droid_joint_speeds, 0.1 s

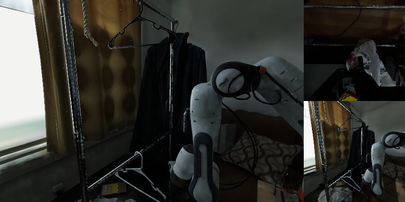R joints 11 43 -4 -141 -3 202 8, 494 56 203, 31 2 -95, -5 100 0, 42. Camera 185 595 838, 59 -78 -19, -80 -60 -1

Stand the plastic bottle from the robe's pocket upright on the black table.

[0.00, 0.00, 0.00, 0.00, 0.00, 0.00, 0.00, 0.53]
